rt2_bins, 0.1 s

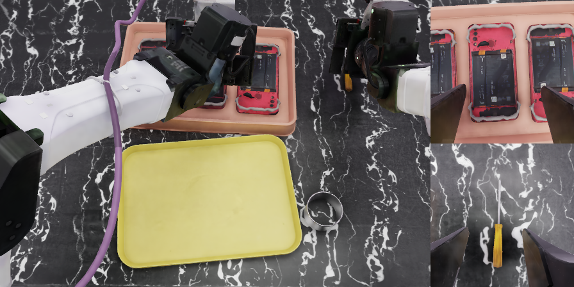R 502 -272 58, 82 -5 -57, -5 -100 1, 62. L 453 -1 104, 82 -9 -57, -10 -100 2, 90. Camera -6 -7 710, 44 0 -90, 1 -100 0

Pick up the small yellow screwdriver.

0 128 128 128 128 128 128 79 132 118 126 128 129 127 0
